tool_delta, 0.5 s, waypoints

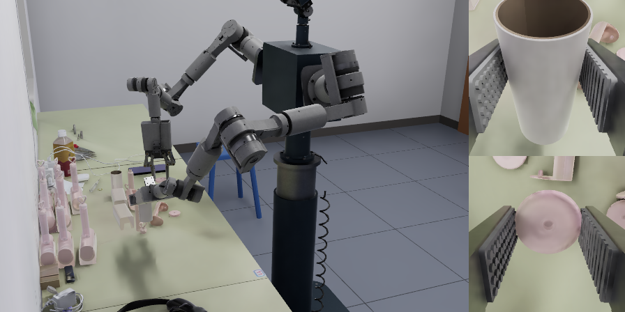R -256 724 1771, 5 100 -5, -100 5 -4, 38. L -277 708 1549, -35 48 80, 92 0 40, 41. Base. Camera 846, 0 34 94, 100 0 0

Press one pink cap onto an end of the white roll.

R574335453510515488489 L488686521520483488489
